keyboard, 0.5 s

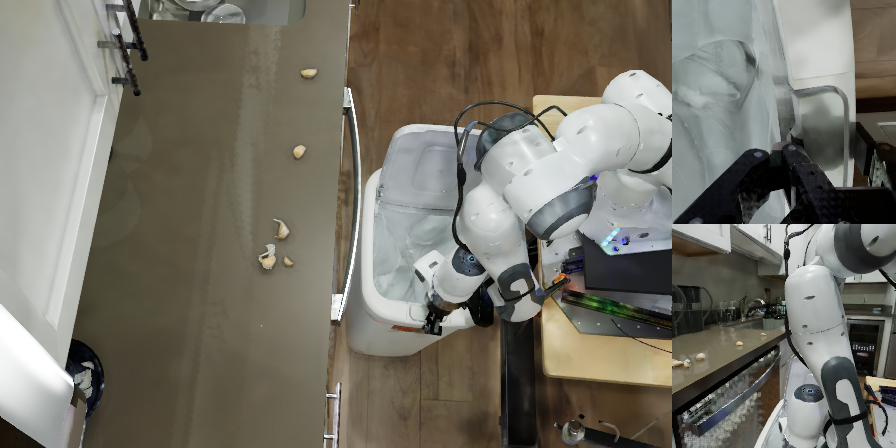R 224 1760 657, -13 99 3, -11 1 -99, 40. Camera 1403, 1 89 45, 100 -1 0

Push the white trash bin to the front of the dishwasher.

> x38
